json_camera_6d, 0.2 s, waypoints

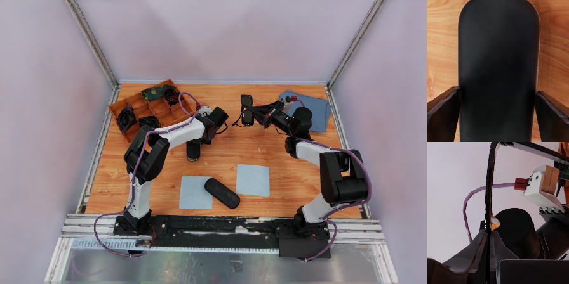R 142 -126 887, -73 -60 32, -5 52 85, 3. L -84 -15 1043, -33 -8 94, 94 8 33, 59. Camera 957, -1 -50 -87
{"right": {"position": [0.142, -0.126, 0.887], "rotation": [0.678, -0.609, 0.411, -0.053, 0.517, 0.854], "gripper": 0.003}, "left": {"position": [-0.084, -0.015, 1.043], "rotation": [0.101, -0.993, -0.053, 0.940, 0.078, 0.333], "gripper": 0.059}}

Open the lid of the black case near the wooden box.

{"right": {"position": [0.142, -0.126, 0.887], "rotation": [0.678, -0.609, 0.410, -0.053, 0.516, 0.855], "gripper": 0.000}, "left": {"position": [-0.093, -0.012, 1.035], "rotation": [0.339, -0.941, -0.009, 0.826, 0.293, 0.482], "gripper": 0.053}}
